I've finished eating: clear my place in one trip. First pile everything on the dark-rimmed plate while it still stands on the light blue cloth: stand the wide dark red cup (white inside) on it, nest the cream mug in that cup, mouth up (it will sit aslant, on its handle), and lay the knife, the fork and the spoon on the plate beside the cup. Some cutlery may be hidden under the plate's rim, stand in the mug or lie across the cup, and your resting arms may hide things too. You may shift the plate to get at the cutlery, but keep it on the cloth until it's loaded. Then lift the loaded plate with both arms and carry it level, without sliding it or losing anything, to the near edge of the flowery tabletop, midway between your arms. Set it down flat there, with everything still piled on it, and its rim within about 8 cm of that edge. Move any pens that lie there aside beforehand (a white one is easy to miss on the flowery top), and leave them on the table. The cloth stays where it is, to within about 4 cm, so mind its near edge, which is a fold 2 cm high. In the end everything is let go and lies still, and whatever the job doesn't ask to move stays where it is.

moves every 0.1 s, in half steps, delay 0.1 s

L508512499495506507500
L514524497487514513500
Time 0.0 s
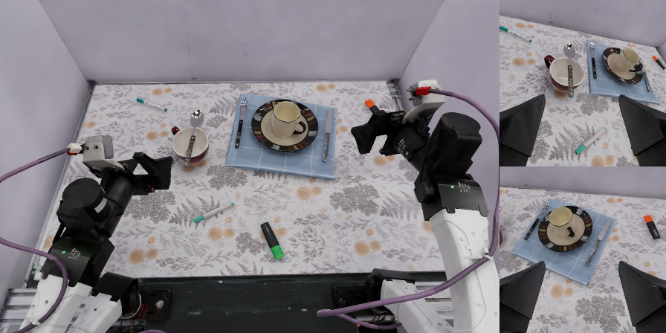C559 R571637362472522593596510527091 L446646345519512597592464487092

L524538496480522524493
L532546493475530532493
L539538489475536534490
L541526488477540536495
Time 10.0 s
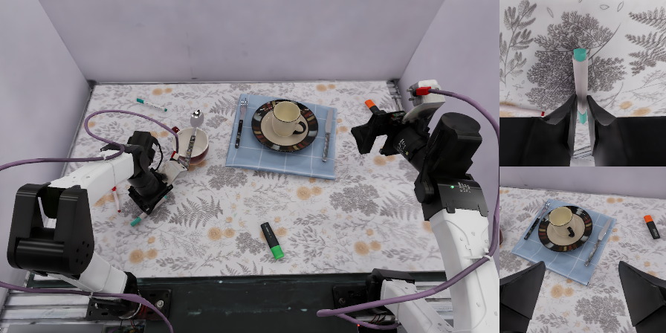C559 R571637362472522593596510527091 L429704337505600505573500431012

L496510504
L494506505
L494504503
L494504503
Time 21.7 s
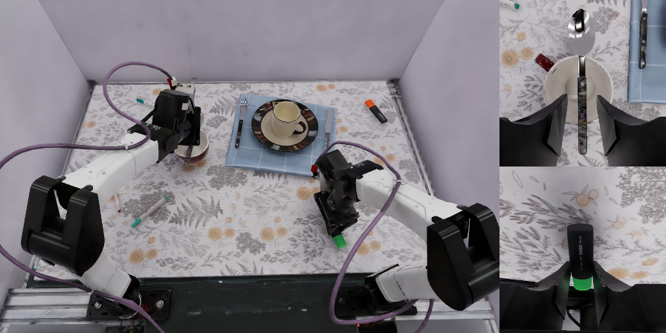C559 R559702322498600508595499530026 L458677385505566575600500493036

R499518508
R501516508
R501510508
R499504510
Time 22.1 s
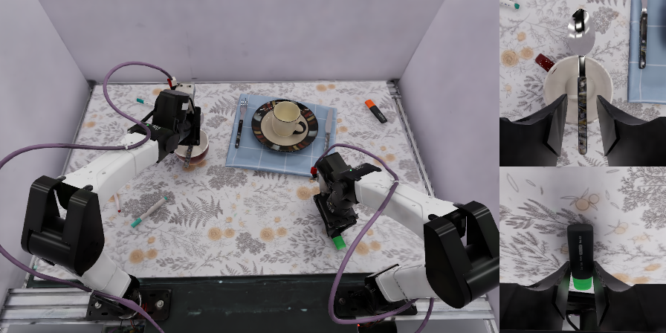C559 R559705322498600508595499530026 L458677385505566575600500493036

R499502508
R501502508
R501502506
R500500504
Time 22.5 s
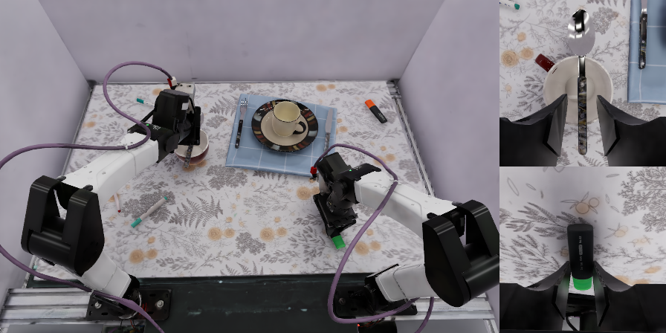C559 R559705323498600509595500530026 L458677385505566575600500493036

hold
hold
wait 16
R500498502500502502517 L498520500
R500498502500502502517 L496538500
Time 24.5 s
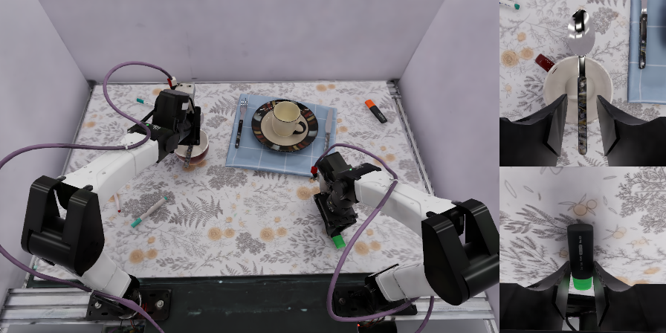C559 R560705323498600509596500530026 L458677385505566575600500493036

R500500500500502500516 L496558500
L495580494
L493576493494498503500
R500484500 L493554493
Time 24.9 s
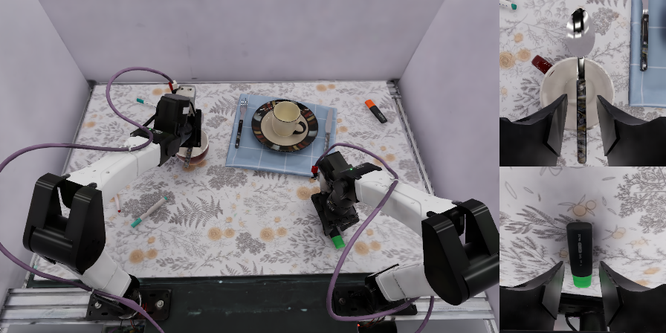C559 R560705323497600509596500529042 L458682386506565576600500493036

R500472500 L496528496
R500464500 L496520496
R502472496 L495522492
R505478490 L495524490
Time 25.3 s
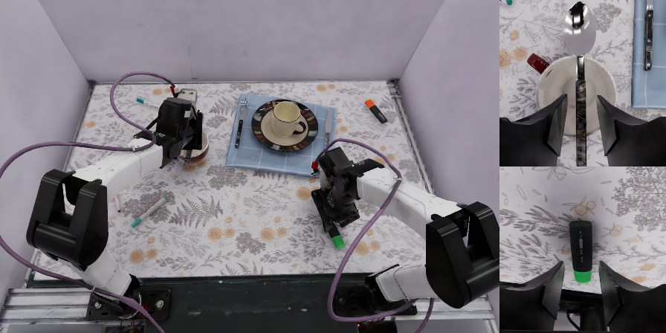C559 R559702325496599511596500529042 L458684387506565576600500493036

R507484485 L493524491
R505482488 L495518492
R503480490 L496510496
R503478492 L498504500
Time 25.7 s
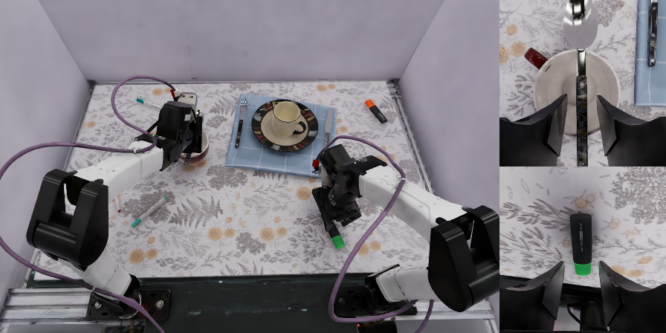C559 R559699324497599510596500529042 L458686385505566575600500493036

R503480490
R503486490
R503492490
R503496492
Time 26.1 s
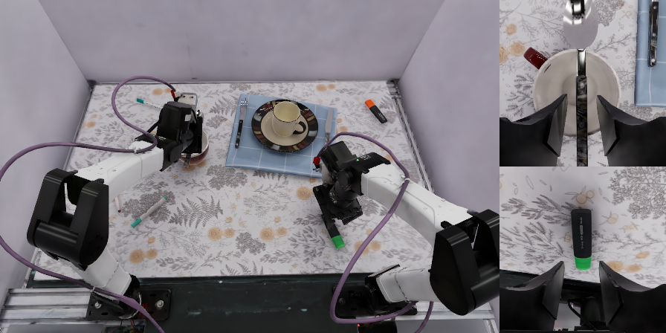C559 R559696324497599510596500529042 L458687385505566575600500493036

R503498492
R502498496
hold
hold
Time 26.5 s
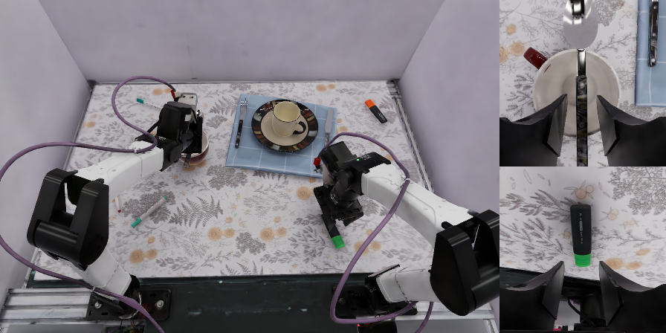C559 R559696323497600509596500529042 L458687385505566575600500493036

hold
hold
R500496526504506502500 L498500500500500500464
R503492552506510501500 L498500500500500500464
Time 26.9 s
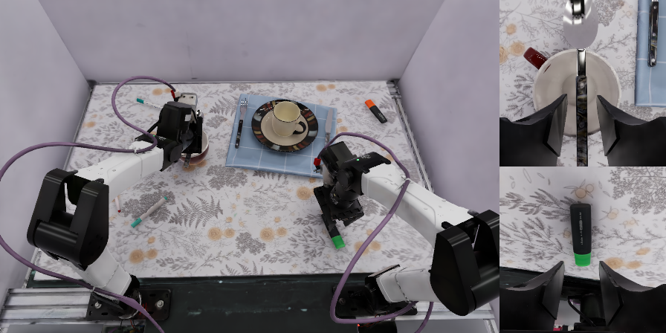C559 R559696323497600508596500529042 L458687385505566575600500493030

R505488578510516501500 L500500500500500500476
R506492590508520499500 L502500498500500500488
R506498588508518499500 L500500498500500500488
R506498592510520497500 L500488500500500500487
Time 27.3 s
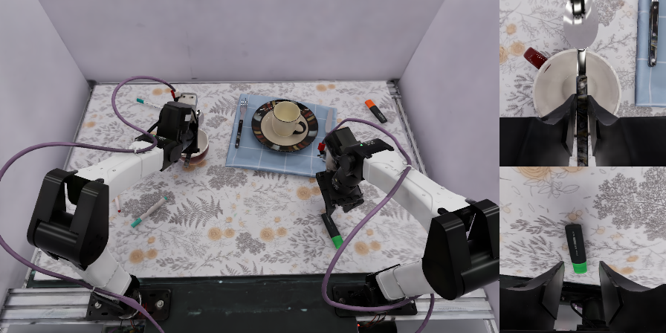C559 R560693334496599513598501521042 L457687385505566575600500493014

R506498596512520497500 L498474500
R509498602512522497500 L500462500
R509504578510518497500 L500462500
R509508578510518495500 L508450501
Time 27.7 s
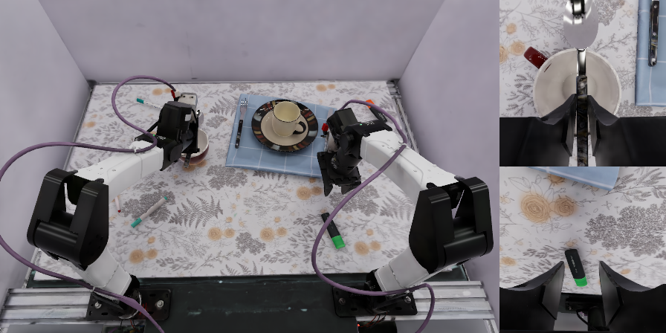C559 R560691348497598518599501512042 L457687385505567574600500493014

R509510578510518495500 L515440507
R511508597512522495500 L519430510
R509512578510518495500 L519434512508498497490
R513514577512520495500 L539448515508498497490
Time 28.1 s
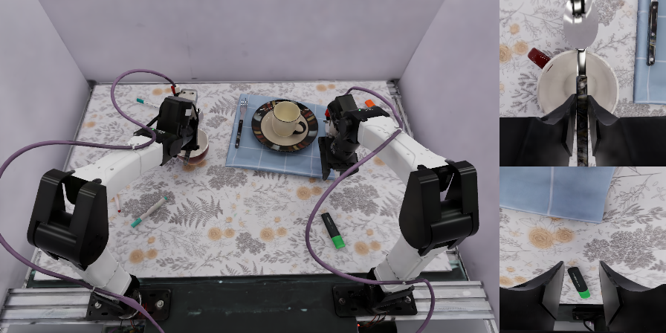C559 R560690359498598522600501503042 L458683385504568573600501493014

R513518579512520495500 L556462519506496497490
R513516599514522495500 L573466526506494497490
R509518582512518495500 L558474525504494498490
R511522581510520495500 L558482525504492498490
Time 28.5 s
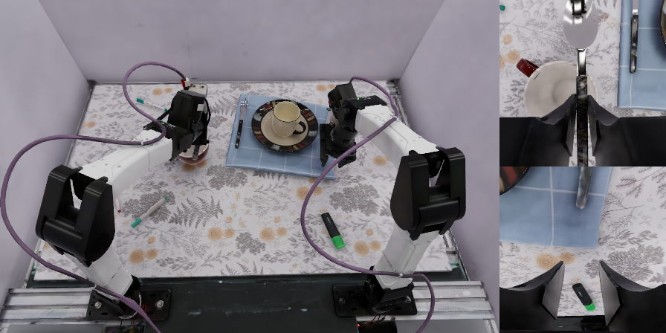C559 R561691370501597526600501494042 L466680388505567575600501493014

R513522579510520495500 L563482527504490498490
R512522595512522495500 L579480535506488497490
R513524585510522495500 L593482536506490497490
R514526573510520495500 L589488532506488497490
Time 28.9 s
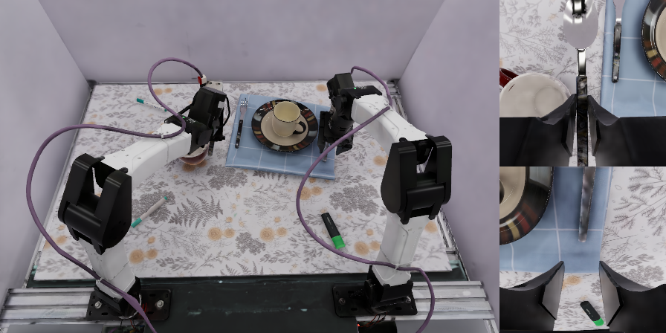C559 R561692382503595530599502486042 L476681392503566575600501495014

R514522563508518495500 L581490531506486499490
R512518545506512495500 L577496531506486499490
R509516529504508496500 L579498531506486499490
R509518511501506494500 L577500529506488497490
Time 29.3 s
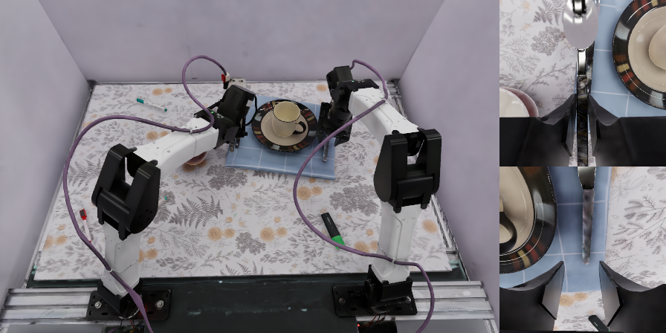C559 R562693390505594533598503479042 L490683397500565576600502499014

R509516507501504494500 L573502526504488500490
R509516507501504494500 L564502522504488500490
R511518507501504494500 L554498519504488500490
R509516507 L543496512504490500490
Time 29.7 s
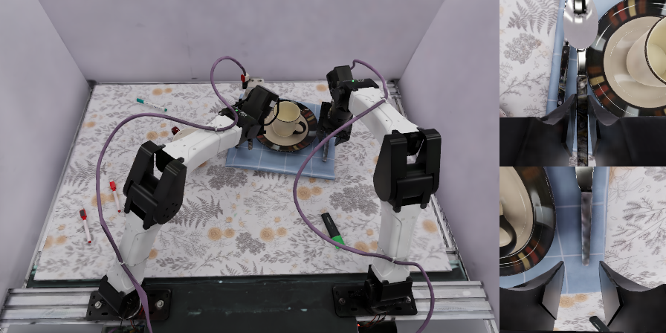C559 R562693391506594534598502478042 L502687401498564577600501502014

R505516506 L529490508504492500490
R502514502 L523488506504492500490
R502510500 L523484506504494500490
R502506498 L523484508504494500490
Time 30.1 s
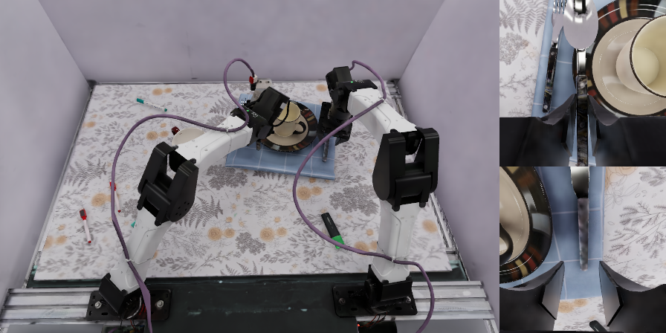C559 R563694392508593535597500477042 L507690403496564577600501504014

R500504496 L523486506
R499504494 L522486504
R500502496 L520486502
L520486502
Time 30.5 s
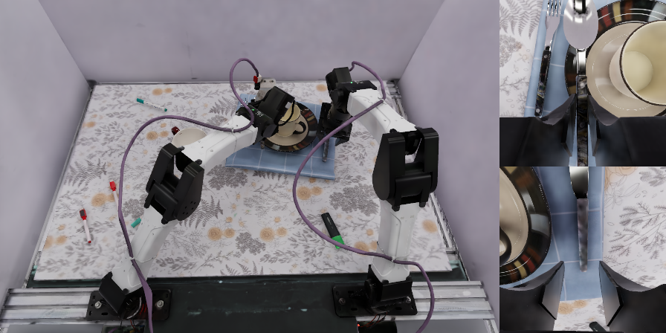C559 R563695392508594534597500476042 L510690405495564577600501506014

L516484501
L512482499
L508480497
L506478497
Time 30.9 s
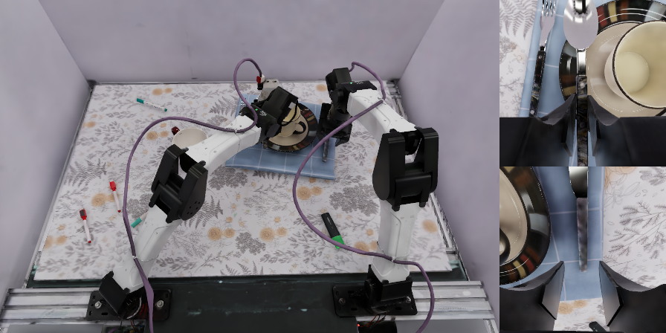C559 R563695392508594534597500476042 L511691405495564576600502506014

L506478499
L506480499
L504488500
hold
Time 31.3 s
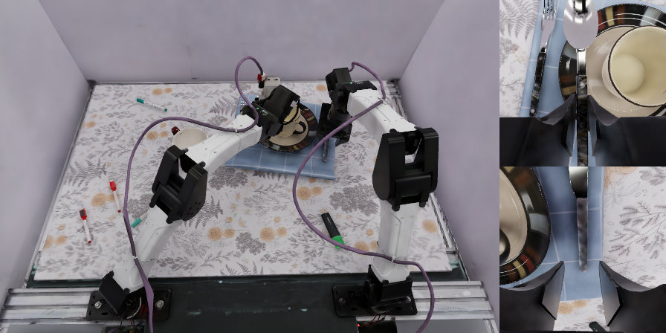C559 R563695392508594534597500476042 L512689405494563577600501506014

hold
hold
hold
hold
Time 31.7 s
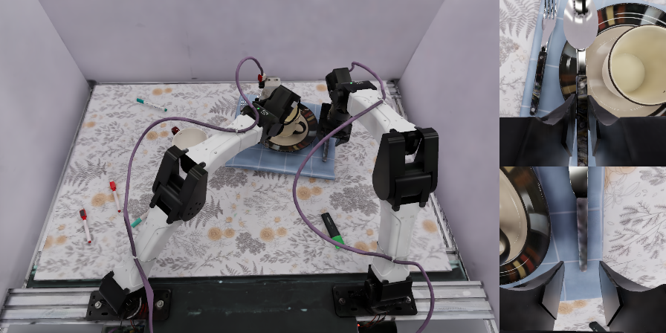C559 R563695392508594534597500476042 L512689405494563577600502507014

R503514510 L500514502
R508524517 L502526502
R510534523498502500500 L502536502
R506526524 L502538500
R502518524 L500546498
R498508522508500501500 L500544498
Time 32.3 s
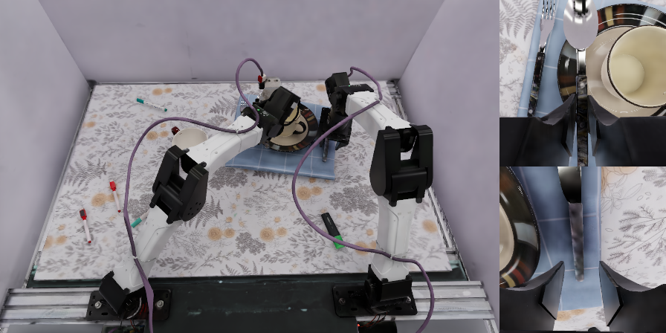C559 R565701392509595530597498475042 L512690405494563578600501507014

R498504522510500501500 L500542498
R498510518508500501500 L500542498
R499518512 L500540498
R501524508 L500540498
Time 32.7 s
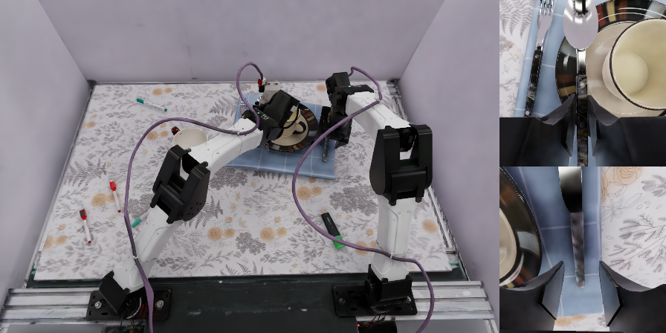C559 R565702394509594533597499475042 L512693405494563578600501507014

R500526504 L500540498
R500522504 L498534496
R498518502 L498530496
R500512502 L498526496
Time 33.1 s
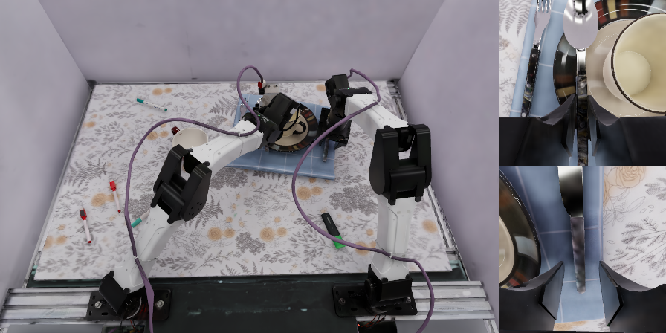C559 R565704395509594533597500475042 L512695405494563578600501507014

R500510502 L498522496
R500510502 L498522496
R500510502 L498522496
R498510500 L498518496
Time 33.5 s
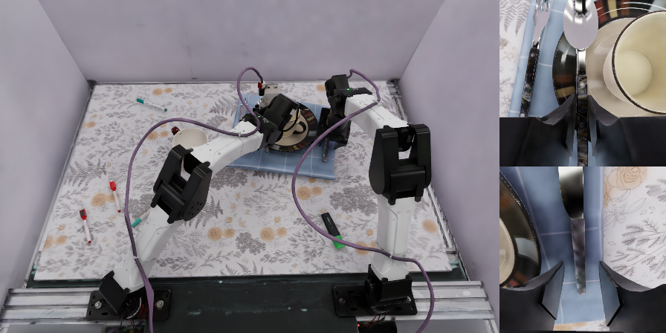C559 R565704395509594533597500475042 L512697405494563578600501507014

R500508500 L500510498
R500504500 L502504500
hold
hold
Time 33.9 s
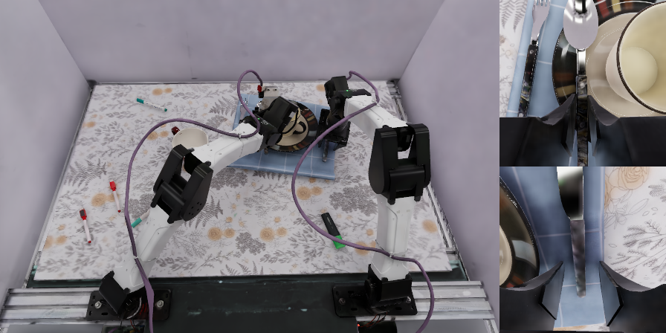C559 R565705395509594533597500475042 L512698405494563578600501507014

hold
hold
R500500500500500500460 L500502498500498500514
R500500500500500500460 L500502498500498500514
R500498500500500500471 L500500498500498500513
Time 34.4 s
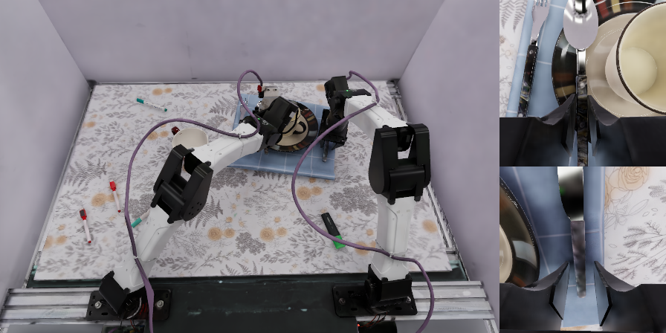C559 R565705395509594533597500475021 L512698405494563578600501507020

R500498500500500500488
R500498500500500500488
R500498500500500500488
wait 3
R500480500 L498482500
R500464500 L498464500
R496444498500496500490 L491446507500502500500
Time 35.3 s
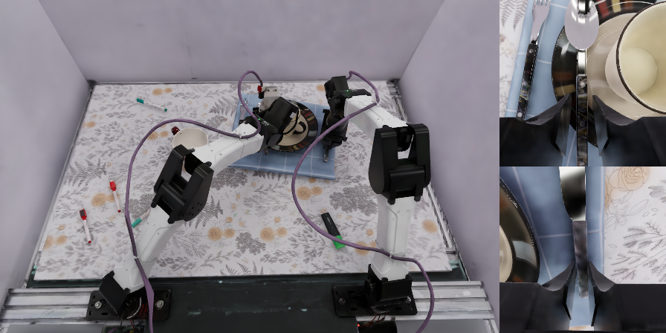C559 R565705395509594533597500475013 L512698404493563577600501508026

R490424503502494500490 L485426513504504500500
R474422504502484502490 L460436528508512499506
R464426503502476502490 L437444540512520499506
R460440498500474502490 L434442544516520497505
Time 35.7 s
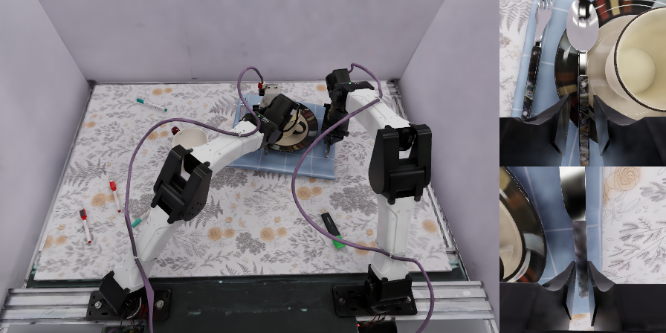C559 R565699396509594533597499476013 L511697404493564577600503506030

R449450492498468500490 L436438554521520492505
R447458493498468500490 L459434556525522488500
R449462494500468500490 L474446544523524490500
R455470496498472502490 L479454540521522492500
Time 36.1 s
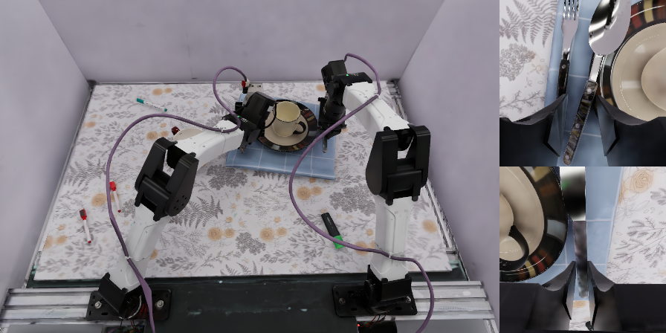C559 R560693396505594534599500488013 L500698410498561579600503500036

R465480495498478502490 L481456532518518494500
R470482497498482502490 L478460526514514497500
R472482496498482500490 L476466520510512499500
R470480499500482500490 L472470519508510499500
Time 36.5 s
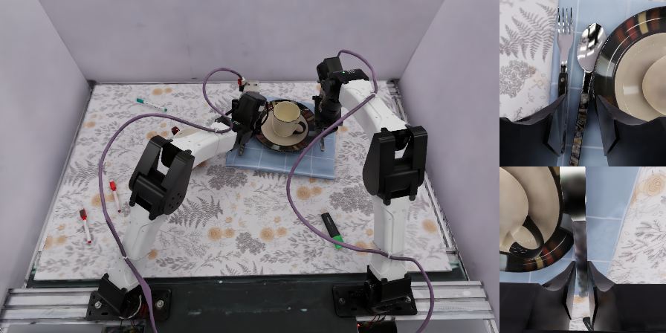C559 R557691396502594534600500496013 L498698413504556583600501494036

R468480499500482502490 L471472517508510499500
R470480497500484502490 L473476512506510499500
R472480498500484502490 L481468516510512497500
R472480500500486502490 L490458519514512495500
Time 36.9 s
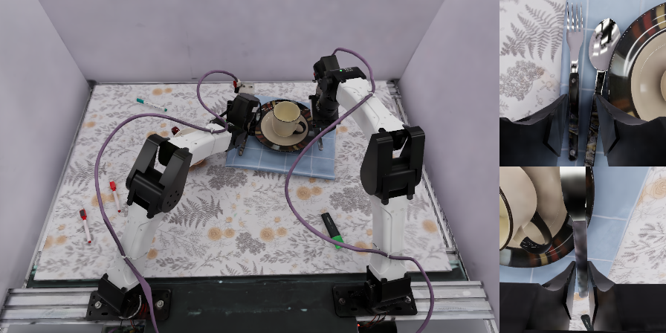C559 R554690396500594533600500501013 L494701414504557582600503493036

R476484498500488502490 L496452518513510493500
R478486498500490502490 L499446516513508493500
R482488496500492502490 L501444516511508493500
R484488497500492502490 L501444514511508493500
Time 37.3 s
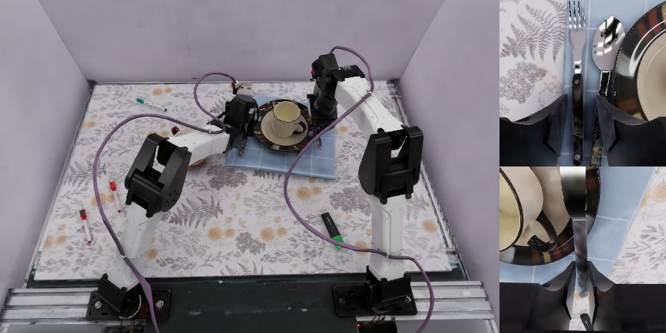C559 R553689396499594533600500503013 L493702415506556582600503491036

R484488497502492502490 L499446512510508495500
R482488498502494502490 L499446514510506495500
R484488499502494502490 L497448512510504495500
R488488501 L499454510510504495500
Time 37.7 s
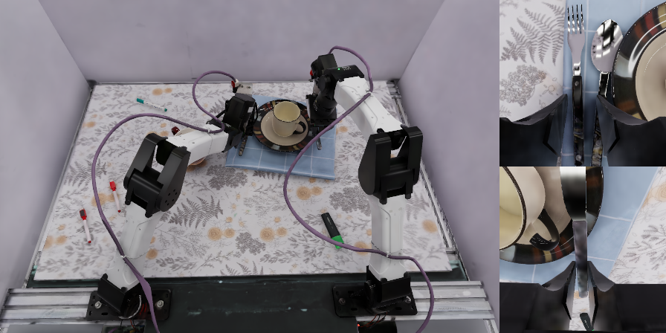C559 R552689396498595533600500505013 L493701415507556583599502490036

R494490503 L503468506508502495500
R502494502 L504490502
R504498500 L502510498
R504498500 L499520494
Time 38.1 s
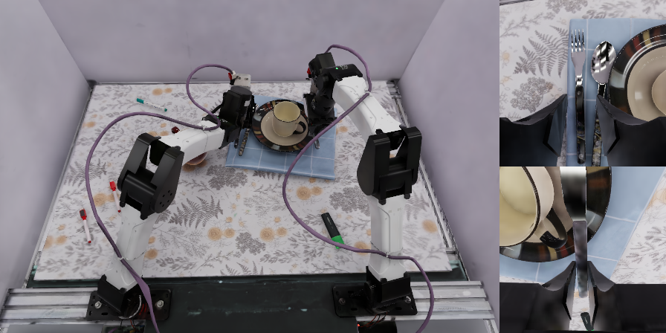C559 R551688396497594533600501507013 L493693417510550586599500489036

L499520494
R504498500 L500518496
L502514498
L502512498
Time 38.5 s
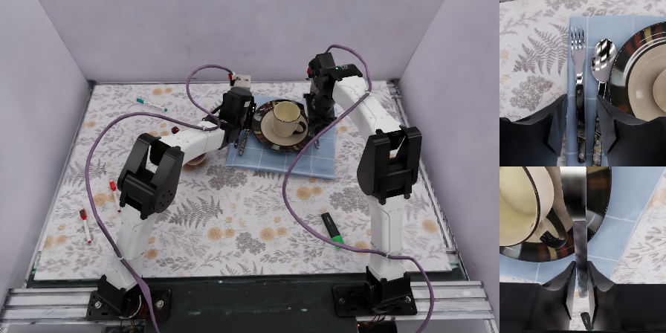C559 R551688396497594533600501507013 L493694417510551585599500489036

L502512498
L500512498
L500512500
L500512500
L500512500
L500512500
L500510500
L500508500
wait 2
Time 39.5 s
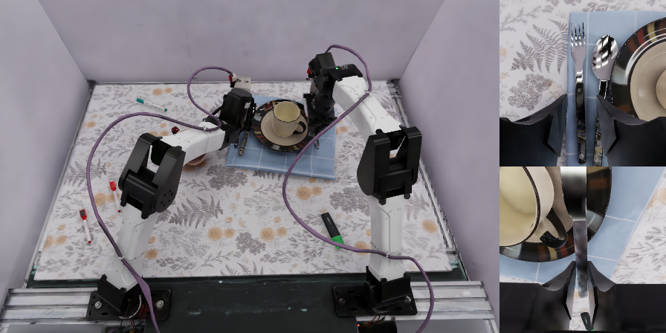C559 R551688396497594533600501507013 L493696417509552585599501489036

L500494502
L502494502
R494512499 L498508502500498500500
R492524499 L494520505500496500500
R488532501 L492528505502494500500
R489522507 L494524505502494498500
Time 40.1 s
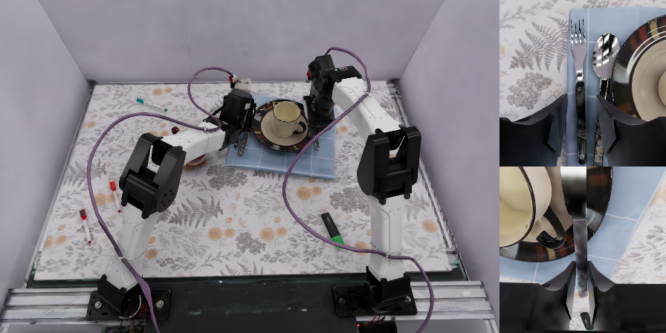C559 R551690395497595531600500507013 L493698416509553584599501489036

R487516513506502501490 L495518507504494498500
R487516513506500501490 L494514505504494498500
R489522509 L494518505504496498500
R489522507 L494522503504496500500
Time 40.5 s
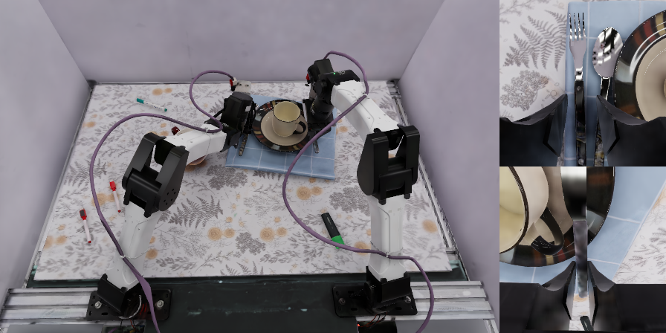C559 R551693395497595531600500507013 L493700417509554584599501489036

R489522509 L492526501504496500500
R487520509 L492528501
R487514511506500501490 L492524499
R487510509 L492516501
